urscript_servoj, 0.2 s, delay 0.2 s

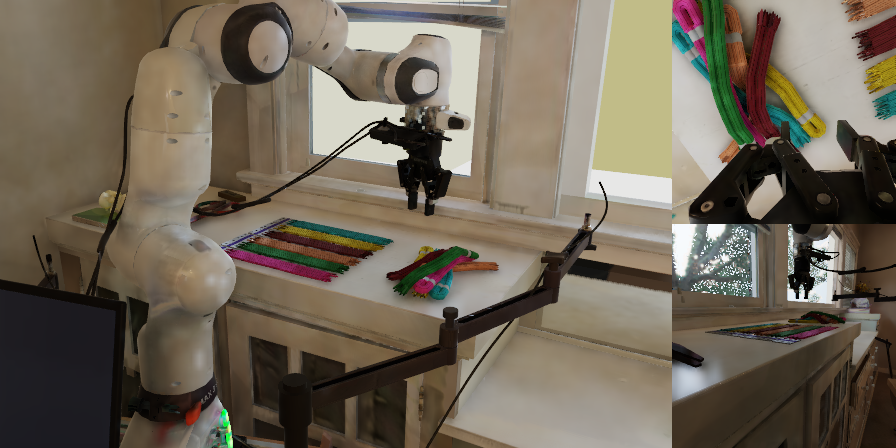R joints -33 7 1 -106 1 112 9, 504 -308 122, -1 1 -100, 64 77 0, 49. Camera -790 -459 513, 92 24 -32, 25 -97 1
servoj([-0.5680, 0.1144, 0.0146, -1.8530, 0.0092, 1.9630, 0.1497])
rq_move(114)

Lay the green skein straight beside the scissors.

servoj([-0.6496, 0.3556, -0.0261, -1.5952, 0.0131, 1.9569, -0.0914])
rq_move(112)
